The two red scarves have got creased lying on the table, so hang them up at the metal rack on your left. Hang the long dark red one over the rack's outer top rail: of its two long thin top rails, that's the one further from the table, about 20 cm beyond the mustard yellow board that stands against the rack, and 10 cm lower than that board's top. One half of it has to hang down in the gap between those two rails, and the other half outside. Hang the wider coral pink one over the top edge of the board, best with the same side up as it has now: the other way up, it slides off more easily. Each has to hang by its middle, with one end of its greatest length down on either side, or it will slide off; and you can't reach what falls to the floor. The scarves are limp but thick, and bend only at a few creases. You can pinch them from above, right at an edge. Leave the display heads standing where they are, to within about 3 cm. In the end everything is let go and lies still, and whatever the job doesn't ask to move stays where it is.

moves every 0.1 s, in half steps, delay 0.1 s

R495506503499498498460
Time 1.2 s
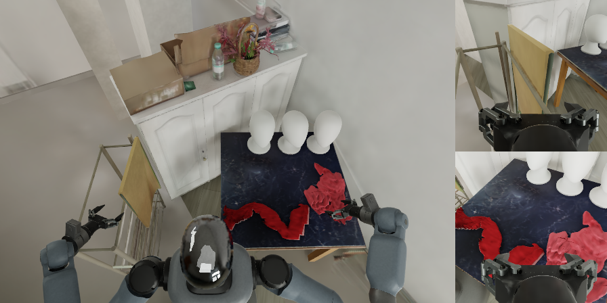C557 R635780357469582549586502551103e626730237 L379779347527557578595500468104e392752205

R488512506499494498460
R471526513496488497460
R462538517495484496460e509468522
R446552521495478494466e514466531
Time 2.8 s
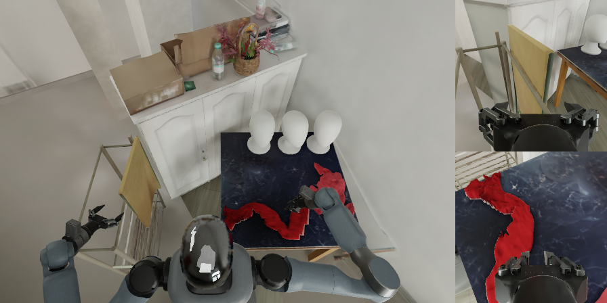C557 R586821370462590520545500589028e635727270 L379779347527557578595500468104e392752205

R472520499499494498500
R488510499
R495506498
R499504498
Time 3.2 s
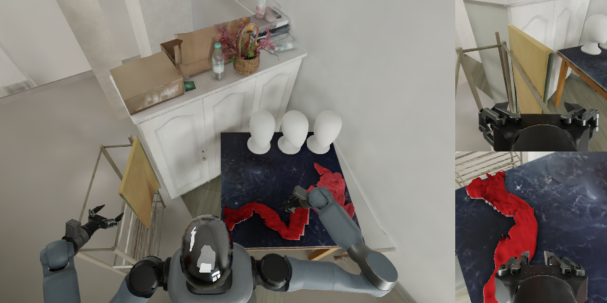C557 R584823370462591519543499590028e635727273 L379779347527557578595500468104e392752205

R499502498
R501502497
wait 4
R496512502
R491522505
R482544509
R478562514
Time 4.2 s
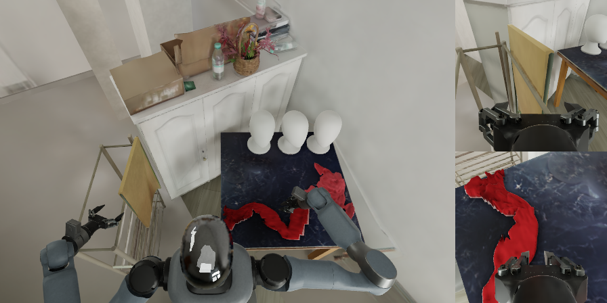C557 R582828371462591519544499590028e635728277 L379779347527557578595500468104e392752205

R476568510
R479564511
R483550511
R488538506
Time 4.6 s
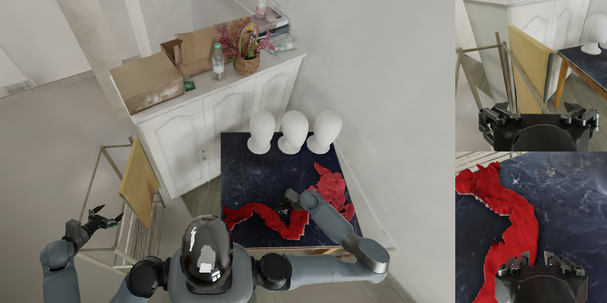C557 R577840373462591518543500590028e635729285 L379779347527557578595500468104e392752205

R494522505
R495514503
R497506504e497492513
Re498490510
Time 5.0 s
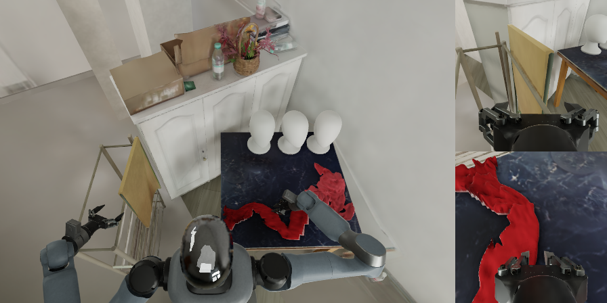C557 R576844373462591518544500590028e635729288 L379779347527557578595500468104e392752205

R503498505
R501498506
R500498504
R500498504
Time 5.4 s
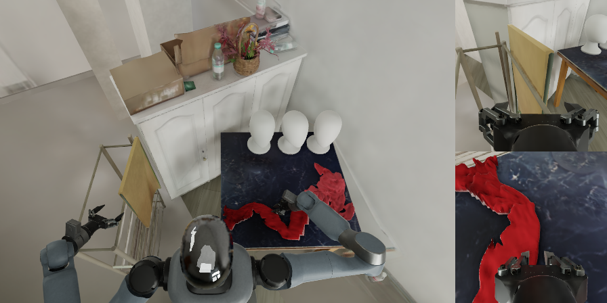C557 R576844374462591518544500590028e634728289 L379779347527557578595500468104e392752205

R500498504
hold
hold
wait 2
R500500500500498500471
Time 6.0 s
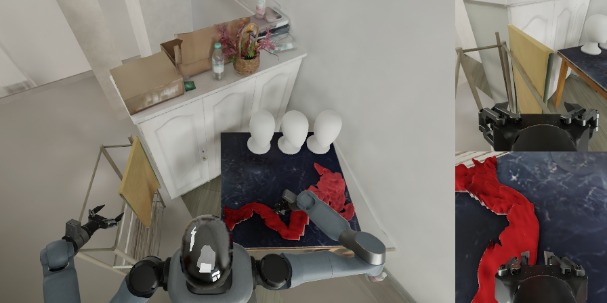C557 R576844374462591519544500590028e634728289 L379779347527557578595500468104e392752205

R500500500500498500471
R501500497500500500482
R499500498500500500490
R499500498500500500490
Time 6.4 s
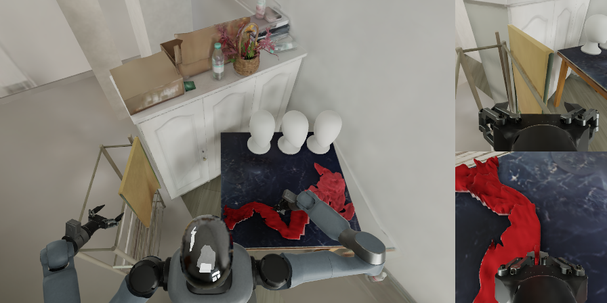C557 R576844374462591519543500590010e634728289 L379779347527557578595500468104e392752205

R501500497500500500490
R502500499
R502500499
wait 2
R499498503500504500490
R497496506501508502490
R494492514501514502490
R491490518501520502490
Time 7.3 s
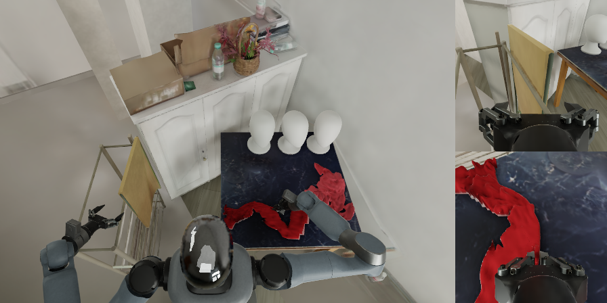C557 R576843376463590522550500586010e635728289 L379779347527557578595500468104e392752205

R487488523503528501490
R486488521503532501490
R481490516501532502490
R481494515501532502490
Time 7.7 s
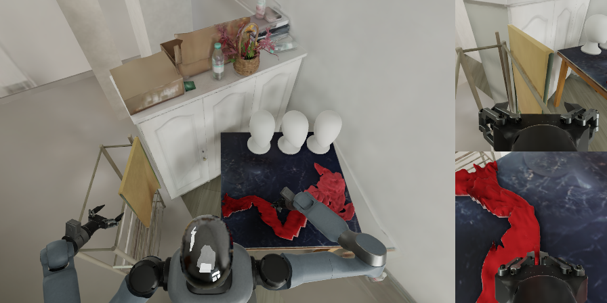C557 R574841380468590530567499574010e635728288 L379779347527557578595500468104e392752205

R480496513501530502490
R478498509498528501490
R477498512500528500490
R473496514500528500490
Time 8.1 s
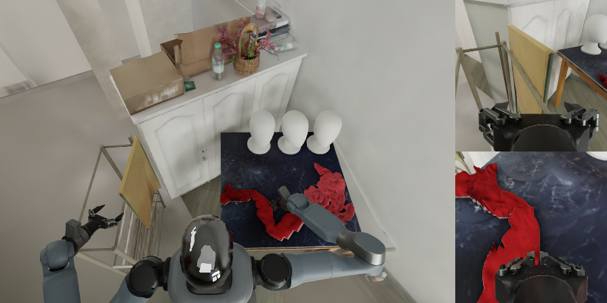C557 R571841383476590537583499556010e634729291 L379779347527557578595500468104e392752205

R471498508501528502490
R469498509501526502490e492492538
R465498507498528501490e490490546
R466494513500530500490
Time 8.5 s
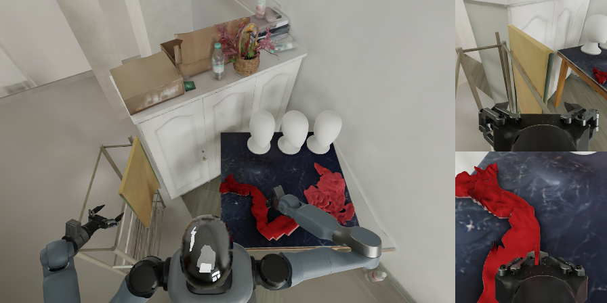C557 R566841385484590541593500536010e633729297 L379779347527557578595500468104e392752205

R463496510501530502490
R463500506500532500490
R459502503498534501490
R454502503498536501490
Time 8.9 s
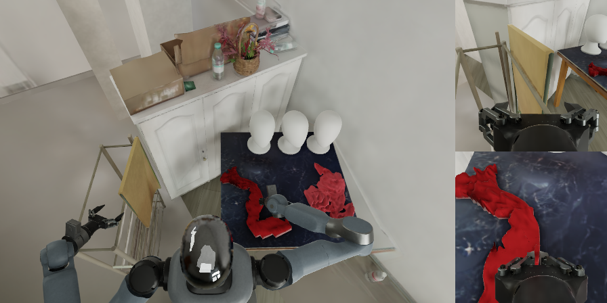C557 R560840387495590544599501510010e628729309 L379779347527557578595500468104e392752205

R454504501500536500490e458504585
R450504499500536500490e451504588
R452508493497534499490
R448510495497534499490
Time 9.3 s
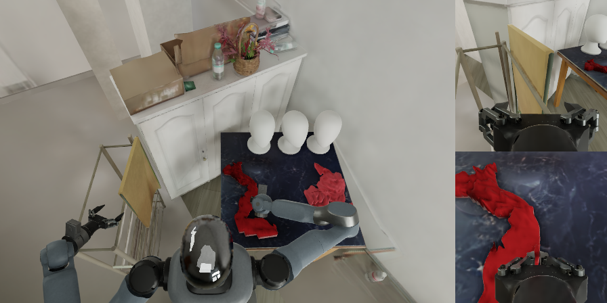C557 R551841387507590543598501482010e620732325 L379779347527557578595500468104e392752205

R454512494497530499490
R461510493498524501490
R475508495498516501490e459488546
R480508497500510500490e464478539
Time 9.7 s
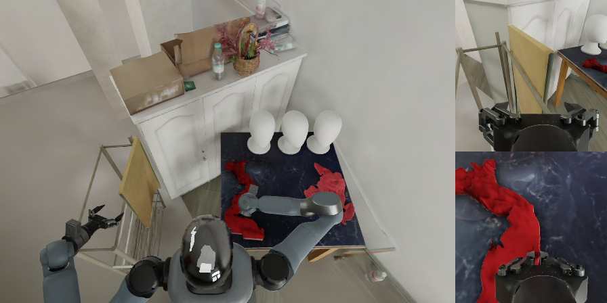C557 R543844385515591539593500464010e611735336 L379779347527557578595500468104e392752205

R493500504
hold
hold
hold
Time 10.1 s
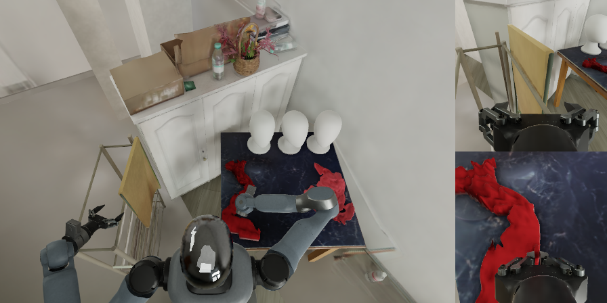C557 R542844385516590540593500463010e608732339 L379779347527557578595500468104e392752205

hold
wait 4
R500500500500500500521 L509488495502502499460
R500500500500500500521 L517478494506506499460
R500500500500500500517 L536454486512514501460e514462479
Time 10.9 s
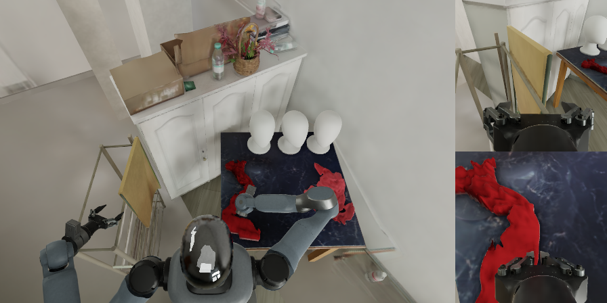C557 R542844385516590540593500462025e608732340 L380777346528555578594500466076e393751204

R500500500500500500505e491482509 L552436478514518502460e519452472
R499492498e491476509 L572432470516528510462
R496482497 L588426470519536515474
R493468486 L592444482517540525489
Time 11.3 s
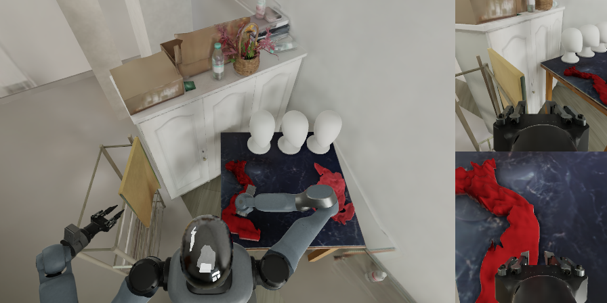C557 R542841385516590540593500462029e608728340 L397762340543547577583513446028e395746202

R493456477 L594464494517542532500e480490510
R497440481499492498500 L593490515515546537500e453484531
R502434483500488496500 L587512529513548543500
R517438494502480495500 L585522542514550545500
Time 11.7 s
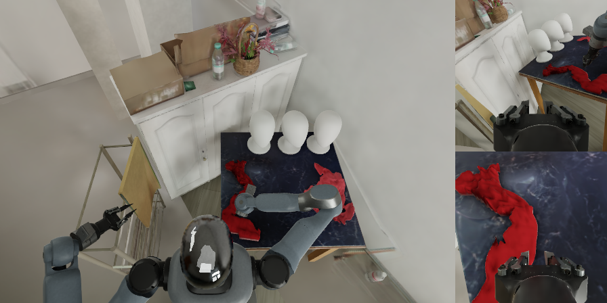C557 R543831381517590540594497466029e610724337 L412760343552552568558537427027e388744207

R529446499500474491500 L581524548517548545500
R548458509500468487500e537450449 L581524548519550542500
R554464517500462487500e539454440 L582524545522550538500
R561472518500462487500 L577524544524550537500
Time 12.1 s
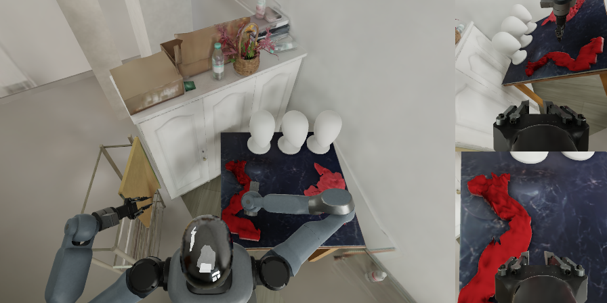C557 R551822383514589544599489491029e617716327 L428765354556560557515561422027e372740225

R562474520500464487500 L579522540524552537500
R560478516499464485500 L577520539525550535500
R561478518499464485500 L573520537525550535500
R559482514498468488500 L570522536526552534500
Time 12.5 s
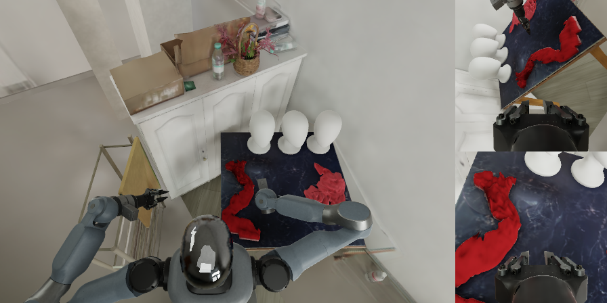C557 R563817388512587548595477520029e626714312 L443769362558566548469572438027e361735247

R557482515499470489500 L570520536526552534500
R551486512499472489500 L568520535525550532500
R548488509500476491500e508470455 L570518536525550532500
R542490508498476492500e494436471 L568520537526550534500
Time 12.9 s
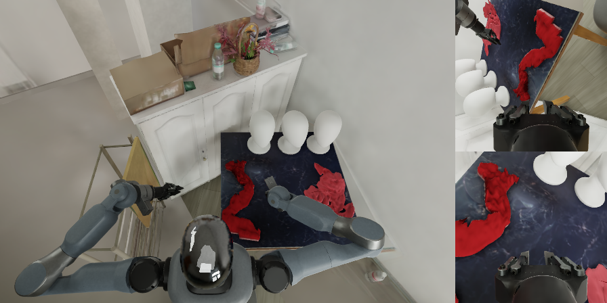C557 R574814391508586550586469540029e631713299 L458773370557572540433569472027e357729272

R548484509499476489500 L569520538528550533500
R550484510499476489500 L571524542528548533500
R553488506499474489500 L575526545525546532500
R562486506501470488500 L583536538522542529500
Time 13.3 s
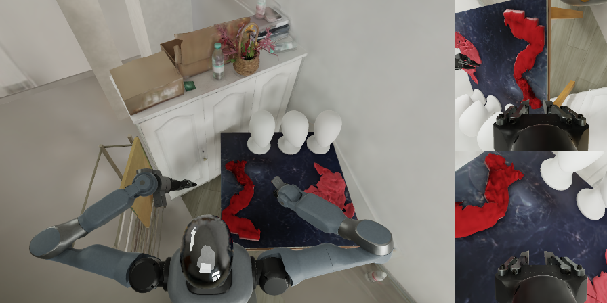C557 R583811393505586551573462556029e629703293 L473777379552577536415551513027e361725298

R566486506498468488500e481432472 L584544533520538526500
R573486503498464488500e461394491 L588558518512532519500
R590482501500460482500 L588566509507524514500
R600490489499460480500 L585576499505514509500e563502587
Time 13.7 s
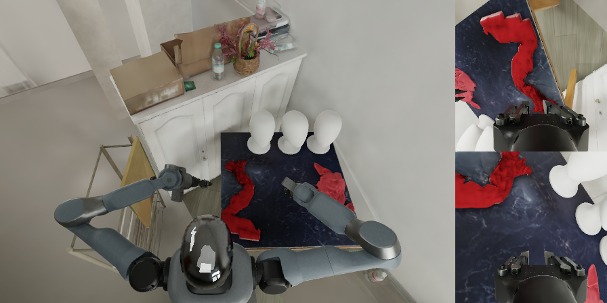C557 R597808394499585552550455574029e625690288 L491788384548581534414535538027e372723322

R602490488499458480500 L586580492500510504500e564508580
R606492479499458480500 L581582487497506504500
R612494474499458480500 L582580489
R613500462497460481500 L582582489
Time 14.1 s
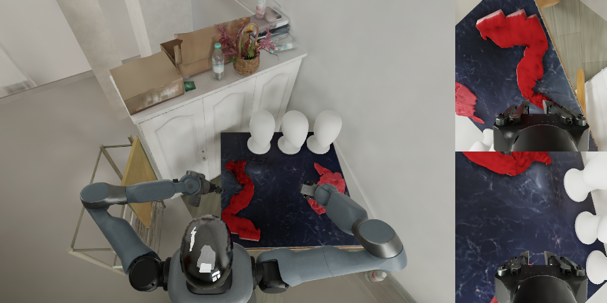C557 R616806391493585551515450585029e621681286 L509803382548582532416533542027e386727338

R616500454499462480500 L582584489
R614504446500464482500 L579582488
R611508440499466485500 L578578489
R607512433500470487500 L563566492e571518538
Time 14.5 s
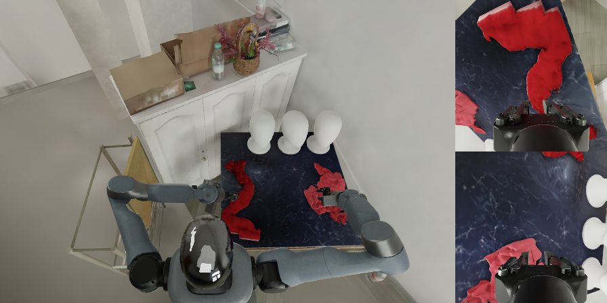C557 R637807381489587548482450585029e620680284 L526819380548582531416533543027e401735349

R605516428500474487500 L551556494e562504529
R601522421499478489500 L533536499
R600524419500480491500 L522522500
R598528416498484492500 L509512500
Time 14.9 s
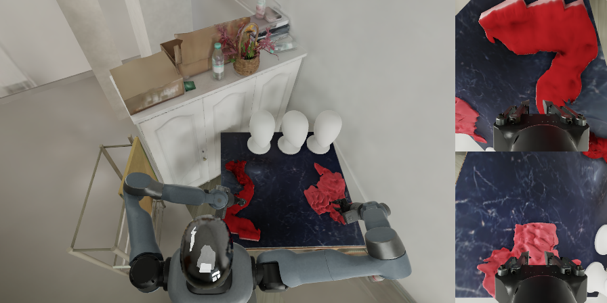C557 R656812366486588546461452579029e623684281 L535827378548582531416533542027e412737353

R596530415499488494500 L503506501e509480504
R580530425500494496500 Le506474503
R570528435498496496500
R547518456e507516514
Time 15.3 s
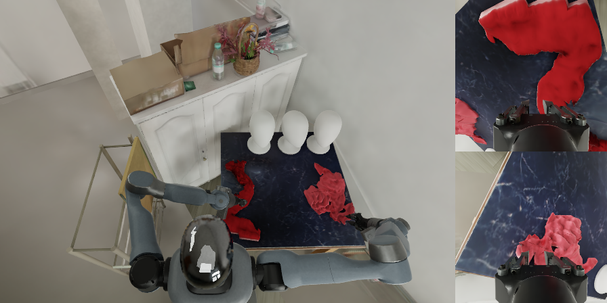C557 R672818350485588545453454575029e627690280 L535828379548582531416533542027e414735354

R535512471e502508521
R519508481
R509504491
R503504494
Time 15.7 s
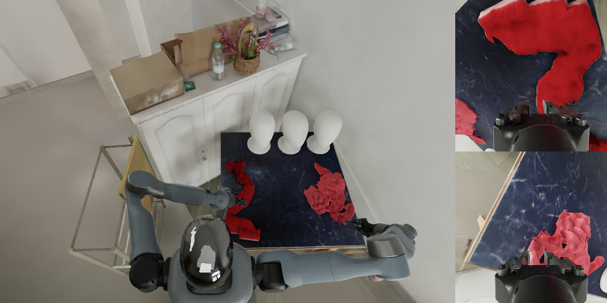C557 R675819348486588545453454575029e627692281 L535828379548582531416533542027e414735354

R502504495
R502502495
R502502495
R503502496
R501500497
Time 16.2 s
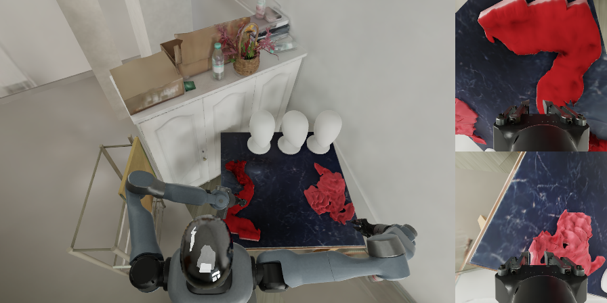C557 R675819347486588544453455576029e627692281 L535828379548582531416533542027e414735354

hold
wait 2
R500510504502500499515 L504510503
R498522510502500499515 L507518505
R497546520500500500511 L514538511
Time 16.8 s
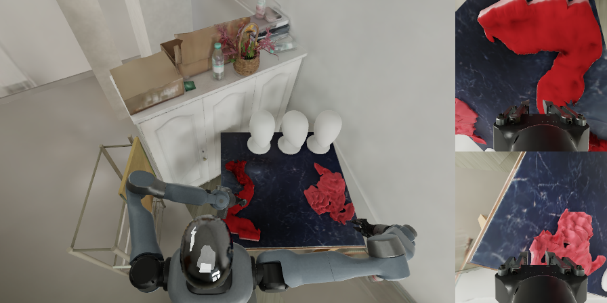C557 R675822347487588545453455576042e628695282 L536829379548582531416533542027e416736355

R499560532e518550518 L521554519
R498562535e519556519 L521558519e537516510
R501560529 L519552519e537510510
R501546524 L515538517
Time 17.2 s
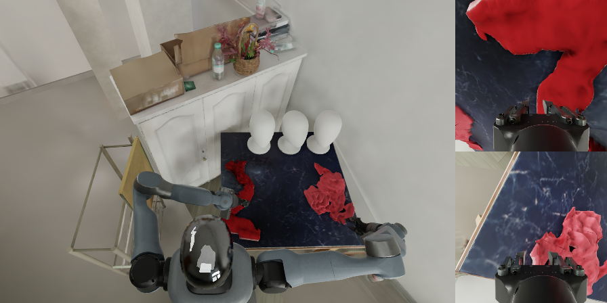C557 R674834354486589544453455576044e631703283 L541839382548582531416533543027e421740356

R499534521 L512530514
R501520515 L507520510
R500514509 L505514504
R503506505 L501508502e506492503
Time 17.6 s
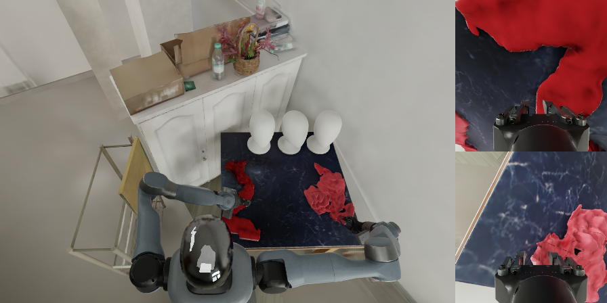C557 R674839356486588545453455576044e633710283 L543843385548582532416533542027e425742357

Re498500510 L501504497e505490502
Re498496510 L497504499
L497504499
R504496503 L497502499
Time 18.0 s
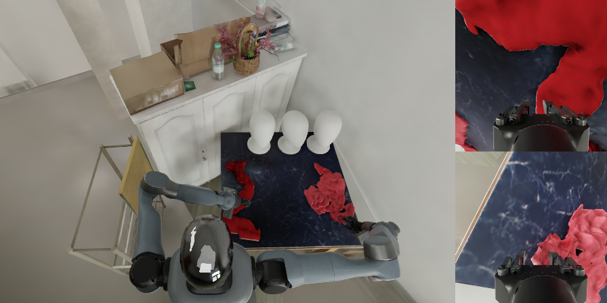C557 R674840356486589544453455576044e633710283 L543844384548582532416533542026e426741357

R502496504
hold
hold
hold
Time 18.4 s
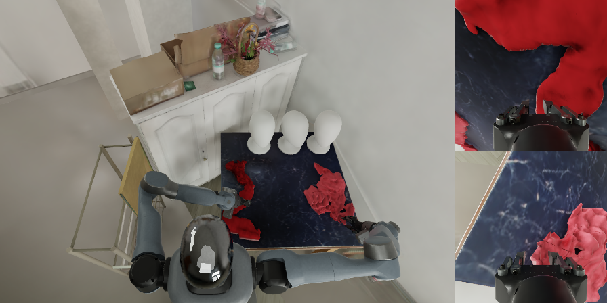C557 R674839357487588545453455576044e633710284 L543844384548582531416533542026e426741357

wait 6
R500500500500500500460 L500502500502500499474
R500500500500500500460 L500502500502500499474
R500500500500500500466 L503498496499500498483
R500500500500500500486 L504496500499500498491
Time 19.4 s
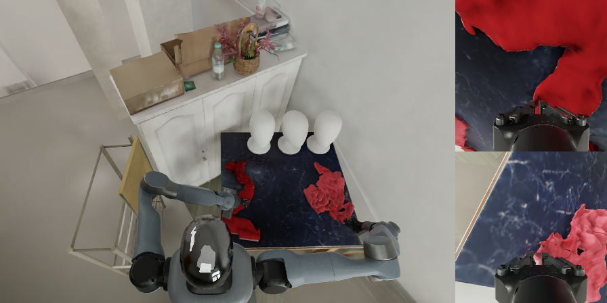C557 R674839357487588545453455576010e633710284 L542844384548582532415533542009e426741357

R500500500500500500490 L504496500501500497491
R500500500500500500490 L504498500502500499491
R500500500500500500490
hold
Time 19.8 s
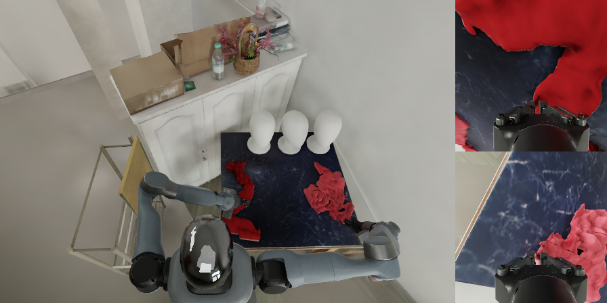C557 R674839357487588545453455576010e633710284 L542844384548582532416533542009e426741357

hold
hold
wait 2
L496480502
L494462505
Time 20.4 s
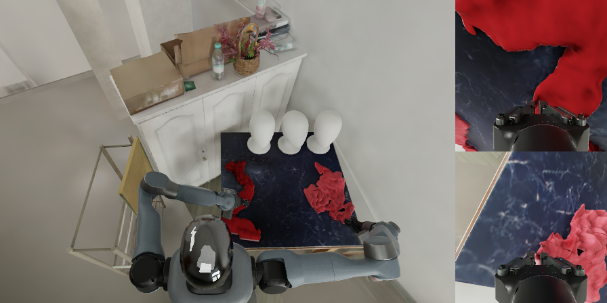C557 R674839357487588545453455576010e633710284 L542843384548582532416533542009e424739357

L488420508
L483390506497500499491
L484368508
L481364507
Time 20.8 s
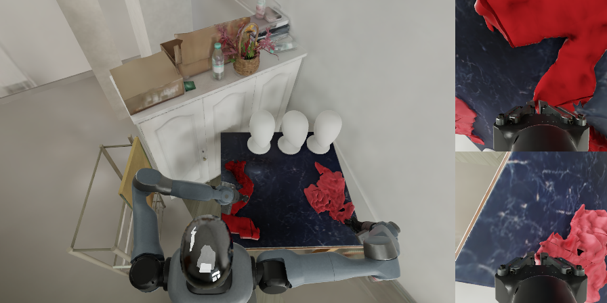C557 R674839357487588545453455576010e633710284 L539824385548582530415534541009e419729356

L482368505504502498491
L483372502
L488408499
L494436501
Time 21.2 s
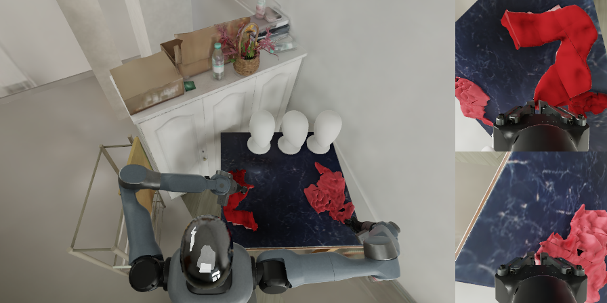C557 R674839357487588545453455576010e633710284 L536800386549582531416534542009e412718353

L495474498
L498488501
hold
hold
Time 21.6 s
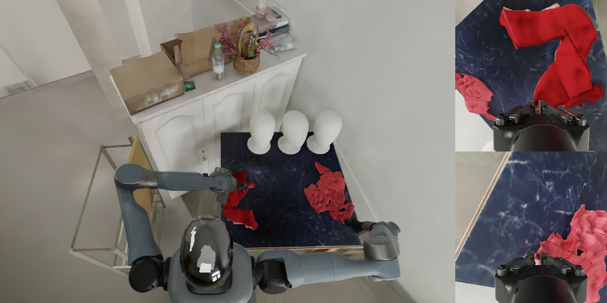C557 R674839357487588545453455576010e633710284 L535797386549582531416534543009e411715352

hold
L490486503503498501491
L482474505
L470448507504496500491
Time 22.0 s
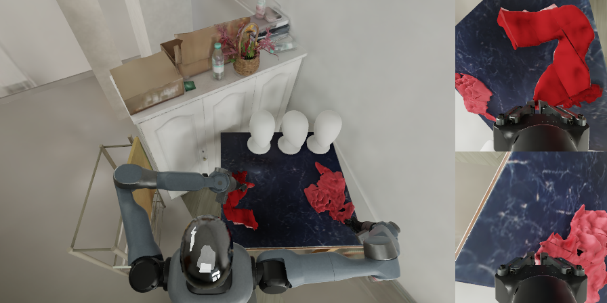C557 R674839357487588545453455576010e633710284 L533793386548582533415533541009e408712350

L454430508505494502491
R496500500498502501490 L440400506506492503491
R492498502498506501490 L429384505508490503491
R481496503494512501490 L423370508512488501491
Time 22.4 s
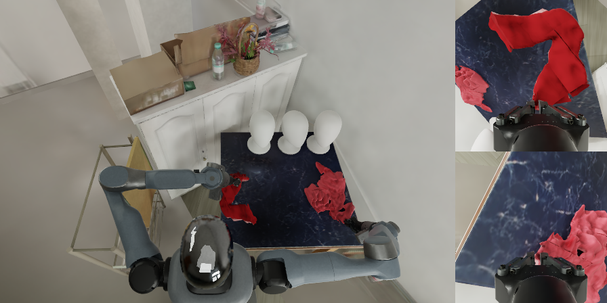C557 R673839357488589544456455578010e632707285 L519773388543581539412530536009e398703342

R471496501489516501490e486460525 L420372503510488502491
R454492506488520502490e482448530 L422368502513486503491
R444494504484526504490 L421366505513486503491
R431492506481530507490 L422370502513486503491
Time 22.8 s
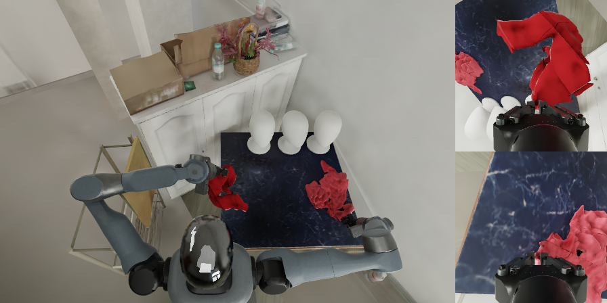C557 R667837359494592539469461587010e630700288 L504751387538579547408526530009e388694330

R427490511481530507490 L417368505514482502491
R420488519481532507490 L412372500514480502491
R415488519480534510490 L407376498515480503491
R408490523483534511490 L400384493514478506491e471456414
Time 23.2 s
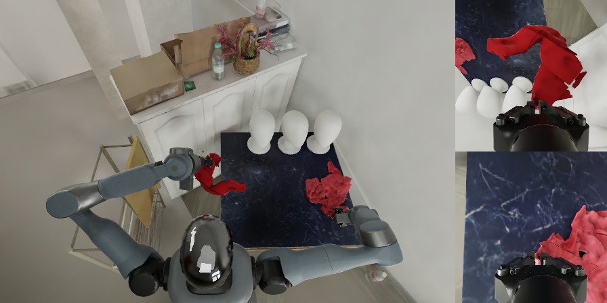C557 R653834362497596527496473596010e626693291 L485726387528576559404521519009e381687316

R408492527487536509490 L395386489515476508491e476454406
R403496530493536508490 L388388488518474509491
R402496533497534508490 L389392485516472510491
R397500531497532508490 L390396483516472510491e489474422
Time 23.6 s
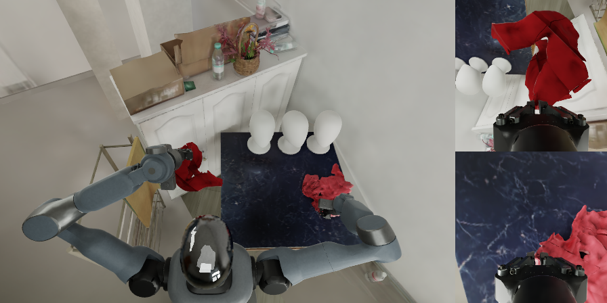C557 R635833368499598522524479595010e625692294 L462704384511570570401513502009e376681298

R397502535501530506490 L391394484520472508491e497460394
R395504536501528506490 L380400481518468509491
R398504537501526506490 L378410477515468508491
R401502540503524505491 L374428473514466509491
